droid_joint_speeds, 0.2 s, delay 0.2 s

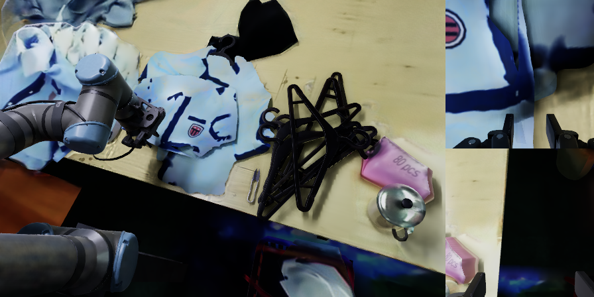R joints -72 -53 -111 -79 82 15, 370 -532 424, 50 0 -87, 1 -100 1, 88. L joints -79 -83 -139 -47 91 113, 362 408 58, 0 0 -100, -97 22 0, 36. Camera 75 -5 751, 39 25 -89, 28 -95 -14

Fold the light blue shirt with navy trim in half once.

[0.00, 0.00, 0.00, 0.00, 0.00, 0.00, 0.00, 0.00, -0.04, -0.01, 0.05, 0.00, 0.00, 0.59]
